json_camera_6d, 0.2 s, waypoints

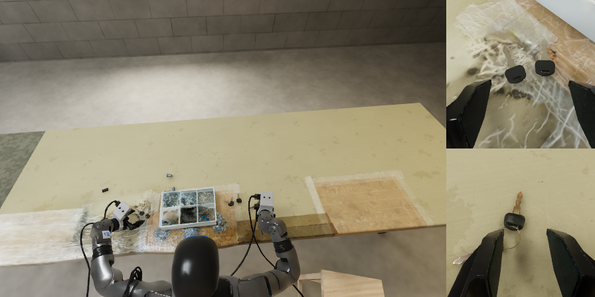R 176 242 1013, 11 -19 98, 99 7 -10, 35. L -364 290 992, 51 -4 86, 77 47 -43, 66. Camera 963, -3 -65 -76
{"right": {"position": [0.176, 0.242, 1.013], "rotation": [0.053, -0.979, -0.196, 0.992, 0.075, -0.102], "gripper": 0.035}, "left": {"position": [-0.364, 0.290, 0.992], "rotation": [0.385, -0.882, -0.270, 0.771, 0.468, -0.431], "gripper": 0.066}}

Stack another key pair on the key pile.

{"right": {"position": [0.170, 0.236, 1.018], "rotation": [0.054, -0.981, -0.187, 0.993, 0.073, -0.096], "gripper": 0.035}, "left": {"position": [-0.364, 0.289, 0.992], "rotation": [0.375, -0.888, -0.267, 0.776, 0.458, -0.432], "gripper": 0.067}}
